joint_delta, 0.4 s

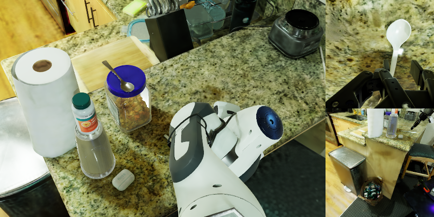R joints -13 14 -4 -114 39 137 -84, 647 -122 51, 37 33 -87, -64 77 2, 37. Camera 173 2 839, 62 -5 -78, -5 -100 2

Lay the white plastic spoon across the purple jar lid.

R504534513511517532487499
